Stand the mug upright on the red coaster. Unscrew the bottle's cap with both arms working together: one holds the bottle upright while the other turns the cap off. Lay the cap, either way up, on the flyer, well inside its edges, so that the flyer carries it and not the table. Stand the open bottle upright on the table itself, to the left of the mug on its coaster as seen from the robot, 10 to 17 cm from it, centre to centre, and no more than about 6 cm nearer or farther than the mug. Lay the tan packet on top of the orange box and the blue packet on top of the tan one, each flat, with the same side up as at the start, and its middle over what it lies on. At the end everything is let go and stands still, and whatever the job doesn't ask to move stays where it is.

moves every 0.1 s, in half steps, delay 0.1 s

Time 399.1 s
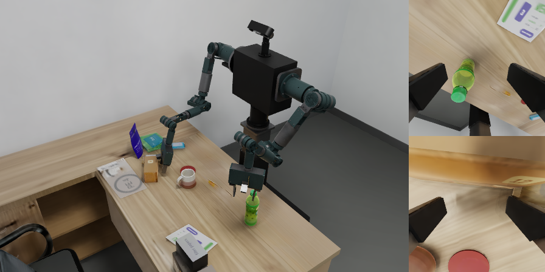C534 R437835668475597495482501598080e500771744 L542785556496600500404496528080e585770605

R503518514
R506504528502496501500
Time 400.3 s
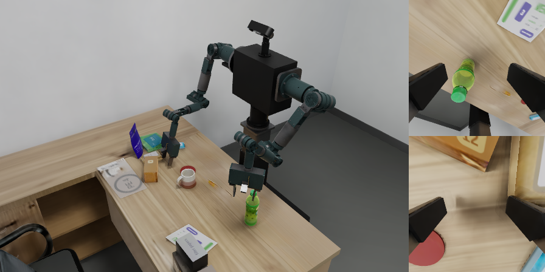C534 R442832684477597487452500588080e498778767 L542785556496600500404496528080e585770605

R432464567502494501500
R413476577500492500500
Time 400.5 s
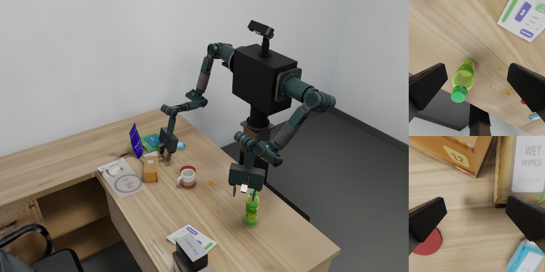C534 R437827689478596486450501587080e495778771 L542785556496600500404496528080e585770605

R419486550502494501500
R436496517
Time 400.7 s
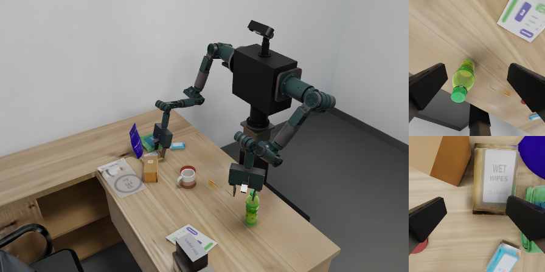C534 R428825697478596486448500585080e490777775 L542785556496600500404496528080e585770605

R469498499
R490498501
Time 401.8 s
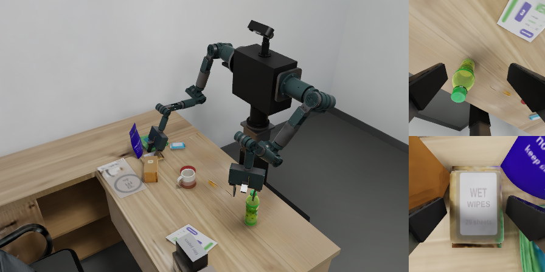C534 R417833697463590479451501587080e494779781 L542785556496600500404496528080e585770605

R502528501
R499516502
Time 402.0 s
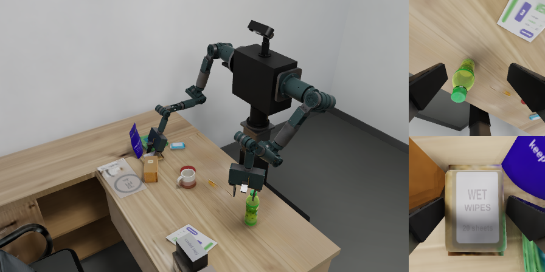C534 R416835697463590478452501588080e494779781 L542785556496600500404496528080e585770605

R499506502
R500500500
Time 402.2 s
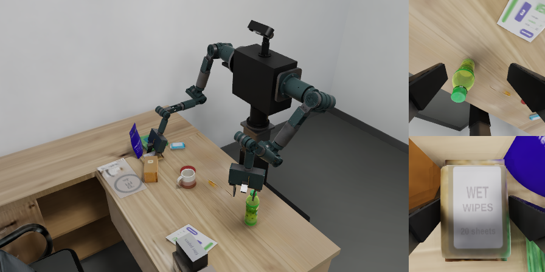C534 R416837698463590479452501588080e494779781 L542785556496600500404496528080e585770605

hold
hold
R500498500500500500479
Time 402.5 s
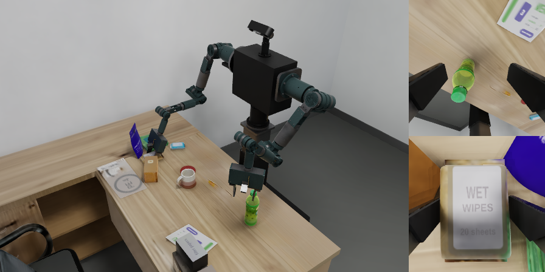C534 R416837698463590479452501588080e494779781 L542785556496600500404496528080e585770605

R500500500500500500479
R500500500500500500491
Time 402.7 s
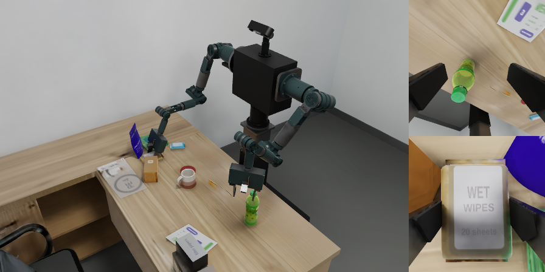C534 R416837698463590479452501588069e494779781 L542785556496600500404496528080e585770605

R500500500500500500492
R500500500500500500492
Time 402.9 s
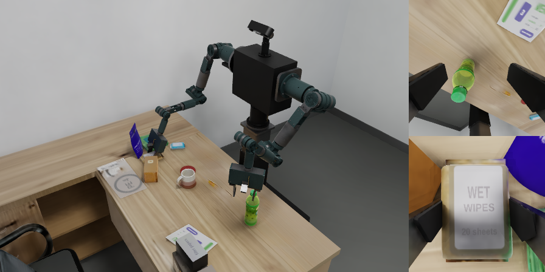C534 R416837698463590479452501588068e494779781 L542785556496600500404496528080e585770605

R500500500500500500492
R500482500
R500464500
R498430499
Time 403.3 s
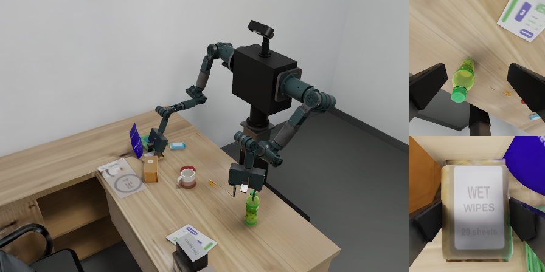C534 R417835698464591479452501588068e494779781 L542785556496600500404496528080e585770605

R498402499
R496396499
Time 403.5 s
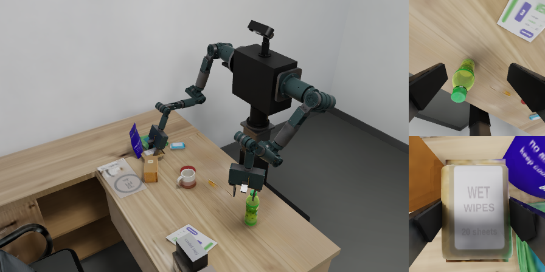C534 R418827698464591479452501588068e492778781 L542785556496600500404496528080e585770605

R495392497
R499414473
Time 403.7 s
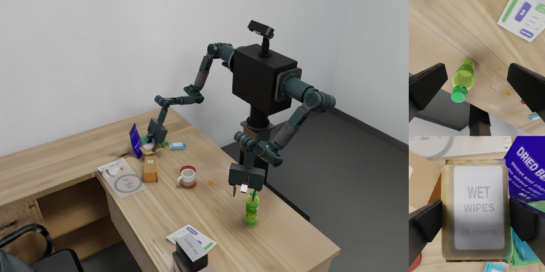C534 R418816698464591479452501587068e489777779 L542785556496600500404496528080e585770605

R501442451
R509466415
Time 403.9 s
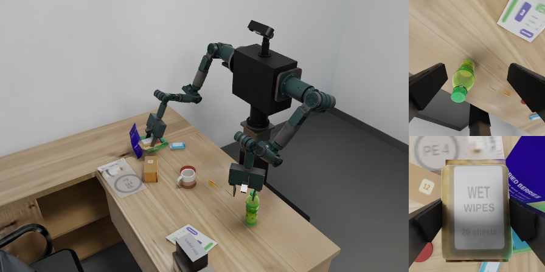C534 R417807695463591479452501588068e486775775 L542785556496600500404496528080e585770605

R513486382
R517512372
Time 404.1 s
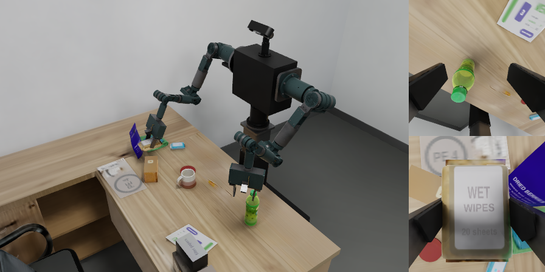C534 R418805685463591480452500588068e485773767 L542785556496600500404496528080e585770605

R515530383
R512540417
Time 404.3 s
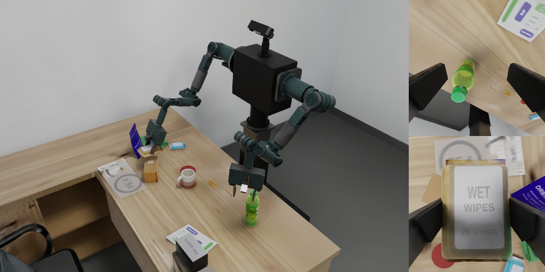C534 R419808672463591479452501588068e485771757 L542785556496600500404496528080e585770605

R509548446
R504544479
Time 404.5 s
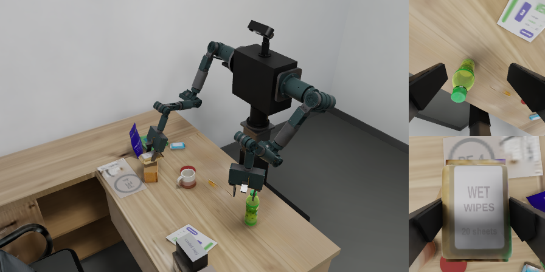C534 R421812663464591478452501588068e487769751 L542785556496600500404496528080e585770605

R503530495
R500514500
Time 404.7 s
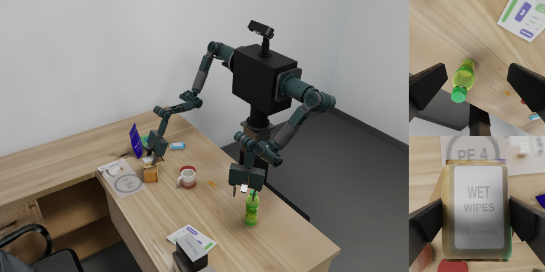C534 R421817662464591479452501588068e488769750 L542785556496600500404496528080e585770605

R500504500
hold
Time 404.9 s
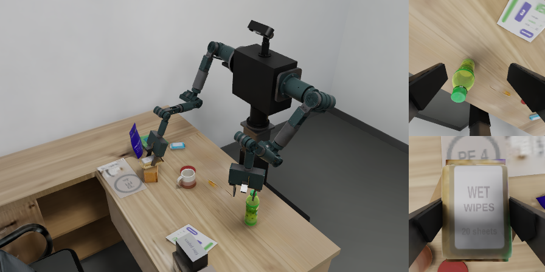C534 R421817662463591478452501588068e488769750 L542785556496600500404496528080e585770605

hold
hold
R500500500500500500514
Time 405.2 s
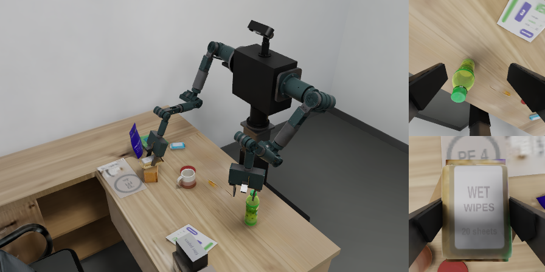C534 R421817662463591478452501588068e488769750 L542785556496600500404496528080e585770605

R500500500500500500512
R500488500500500500505
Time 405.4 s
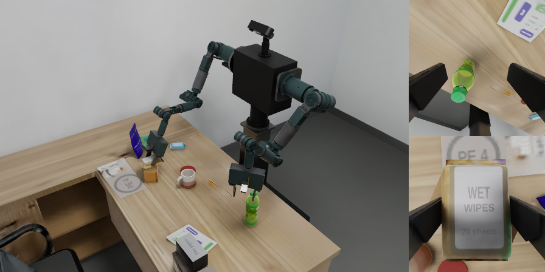C534 R421817662463591478452501588077e488769750 L542785556496600500404496528080e585770605

R500478500
R500460500
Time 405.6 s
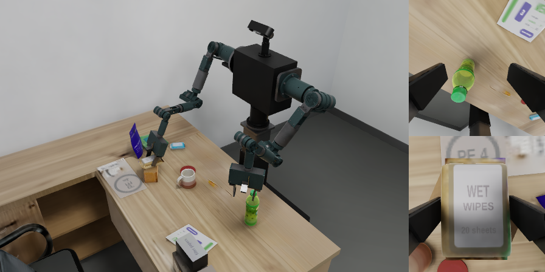C534 R421816662464591479452501588079e487769750 L542785556496600500404496528080e585770605

R502446501
R513456530501504498500
